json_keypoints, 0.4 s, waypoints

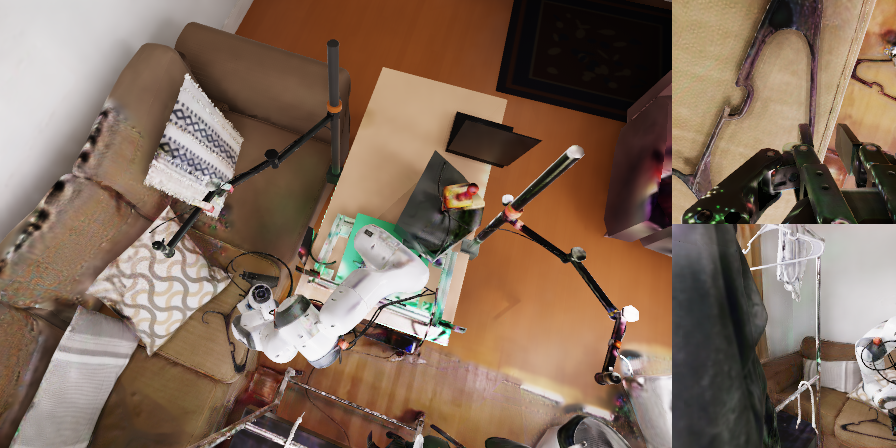R 220 -453 83, 1 -22 -98, -21 95 -21, 22. Camera 361 -39 1780, -33 -13 -93, -36 93 0
{"arm": {"points": [219.5, -426.7, 200.3, 224.8, -472.5, 87.6, 216.0, -432.9, 78.7]}}

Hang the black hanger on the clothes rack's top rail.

{"arm": {"points": [217.0, -438.8, 135.0, 223.1, -486.6, 23.1, 214.6, -447.0, 13.5]}}
